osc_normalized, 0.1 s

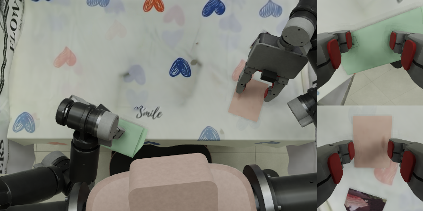R 316 -329 45, -26 11 -96, 43 90 -1, 79. L 269 164 21, 9 -9 -99, -75 -67 -1, 90. Camera 81 16 1173, 19 -2 -98, -11 -99 0

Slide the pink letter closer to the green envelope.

[0.001, 0.002, -0.006, 0.000, 0.000, 0.000, -0.47, 0.000, 0.000, 0.000, 0.000, 0.000, 0.000, -0.69]
